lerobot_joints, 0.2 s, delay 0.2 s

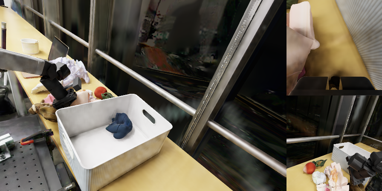R joints 35 132 107 -47 29 48, 431 232 47, 50 -25 -83, -33 -94 9, 0. Camera 281 -387 560, 62 62 -49, 77 -60 22
{"j1.pos": 34.8, "j2.pos": 131.7, "j3.pos": 106.5, "j4.pos": -47.3, "j5.pos": 29.3, "j6.pos": 47.6, "grip.pos": 0}

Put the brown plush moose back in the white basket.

{"j1.pos": 34.7, "j2.pos": 132.1, "j3.pos": 108.3, "j4.pos": -50.1, "j5.pos": 28.4, "j6.pos": 47.6, "grip.pos": 0}
